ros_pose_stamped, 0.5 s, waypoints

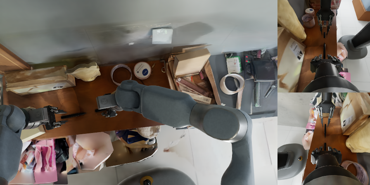R 537 64 17, 4 42 -91, 100 -10 0, 33. L 553 215 16, -6 -42 -90, -99 12 1, 33. Camera 392 -51 1363, 12 -4 -99, -31 -95 0
right_pose: {position: {x: 0.5367, y: 0.0639, z: 0.0167}, orientation: {x: -0.723, y: -0.656, z: -0.161, w: 0.147}}
right_gripper: {position: 0.0330}
left_pose: {position: {x: 0.5527, y: 0.2152, z: 0.0159}, orientation: {x: 0.649, y: -0.729, z: 0.142, w: 0.166}}
left_gripper: {position: 0.0325}

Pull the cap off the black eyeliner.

right_pose: {position: {x: 0.5356, y: 0.0476, z: 0.0914}, orientation: {x: -0.723, y: -0.655, z: -0.161, w: 0.148}}
right_gripper: {position: 0.0340}
left_pose: {position: {x: 0.5563, y: 0.2326, z: 0.0906}, orientation: {x: 0.649, y: -0.729, z: 0.142, w: 0.165}}
left_gripper: {position: 0.0335}
